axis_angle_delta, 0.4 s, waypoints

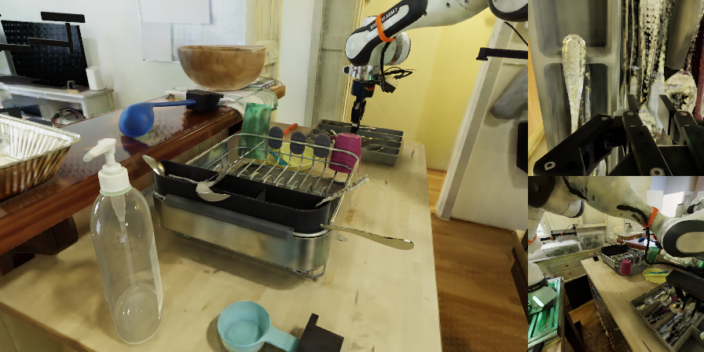R 558 -500 58, 2 -1 -100, -1 100 -1, 22. Camera 408 601 389, 36 -82 -44, -91 -42 3

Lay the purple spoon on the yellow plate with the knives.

position: -3.0 4.4 1.4; rotation: 0.43 0.90 -0.08 1.4; gripper: 2.2
